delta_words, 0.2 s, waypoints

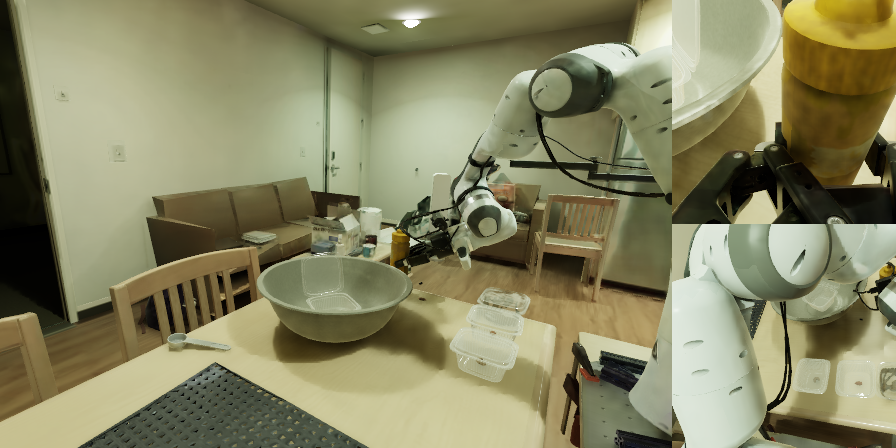R 201 351 1007, -88 43 19, 21 -1 98, 55. Camera 463, 0 23 97, 100 -2 0

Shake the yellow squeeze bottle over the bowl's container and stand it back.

R right 1 up 97 near 3 cw 2 close 40
